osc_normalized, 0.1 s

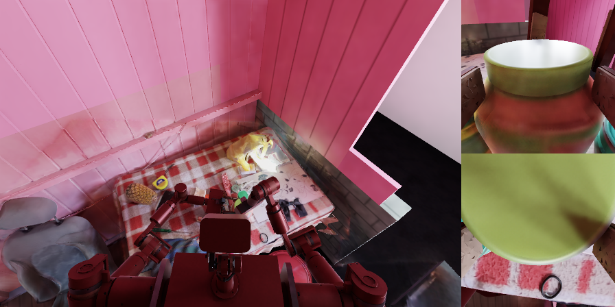R 424 -81 133, 17 12 -98, 59 -81 0, 73. L 453 -23 120, -8 -99 -8, -100 8 -1, 72. Camera -80 -17 1224, 63 2 -78, 3 -100 0

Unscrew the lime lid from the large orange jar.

[0.008, -0.009, 0.000, 0.000, -0.001, 0.114, -0.61, 0.000, 0.000, 0.000, 0.000, 0.000, 0.000, -0.79]
